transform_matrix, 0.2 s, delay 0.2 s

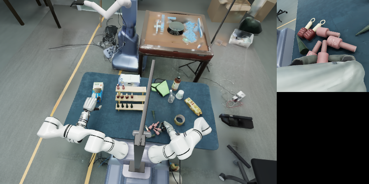R 261 -174 17, -16 72 -67, 92 -13 -37, 24, tips -3 100 120, -12 125 142, -19 82 91, -37 86 78, -52 84 64. L 324 332 303, 47 -40 -79, 88 24 40, 26, tips -30 93 117, -27 116 153, -7 83 92, 3 93 75, 22 92 73. Camera -185 -1 1327, 54 4 -84, 10 -99 2
right matrix: 0.356 0.920 -0.165 0.261 0.680 -0.135 0.720 -0.174 0.640 -0.369 -0.674 0.017; gripper: 0.024; thumb: -0.003 0.100 0.120; index: -0.012 0.125 0.142; middle: -0.019 0.082 0.091; ring: -0.037 0.086 0.078; little: -0.052 0.084 0.064
left matrix: -0.028 0.883 0.469 0.324 0.887 0.238 -0.395 0.332 -0.461 0.405 -0.790 0.303; gripper: 0.026; thumb: -0.030 0.093 0.117; index: -0.027 0.116 0.153; middle: -0.007 0.083 0.092; ring: 0.003 0.093 0.075; little: 0.022 0.092 0.073

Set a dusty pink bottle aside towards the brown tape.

right matrix: 0.252 0.950 -0.184 0.283 0.705 -0.051 0.707 -0.181 0.663 -0.308 -0.682 0.050; gripper: 0.000
left matrix: -0.029 0.882 0.470 0.324 0.887 0.240 -0.395 0.332 -0.461 0.405 -0.789 0.303; gripper: 0.031; index: -0.027 0.115 0.153
